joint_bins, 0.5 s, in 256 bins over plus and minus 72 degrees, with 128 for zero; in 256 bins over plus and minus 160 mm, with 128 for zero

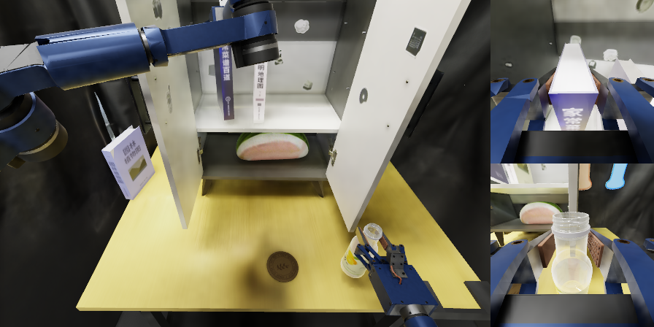R joints -72 53 -133 -65 105 104, 358 -306 225, 99 -2 -14, -2 -100 1, 39. L joints -27 94 -40 -47 78 -82, 744 67 601, 93 22 -31, 23 -97 0, 33. Torso joints 78. Base. Camera 21 1 730, 77 0 -64, 0 -100 0

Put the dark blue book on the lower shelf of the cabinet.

128 128 128 128 128 128 112 133 130 131 132 124 127 0 128 128 128 128
